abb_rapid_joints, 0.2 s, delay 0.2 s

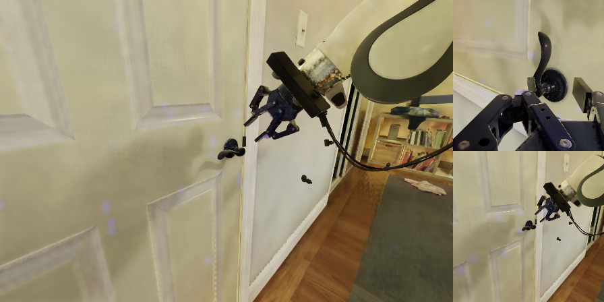R joints -18 24 21 -121 -3 189 87, 742 43 212, 70 13 -70, 71 1 70, 45. Camera 470 448 314, 64 -70 -31, -74 -67 0
MoveAbsJ [-17.7,24.4,20.6,-121.2,-2.8,188.8,87.4], vmax, fine, tool0;
g_MoveTo 45.5;

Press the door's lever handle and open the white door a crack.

MoveAbsJ [-6.7,33.7,11.3,-111.2,-1.1,189.6,89.6], vmax, fine, tool0;
g_MoveTo 45.4;
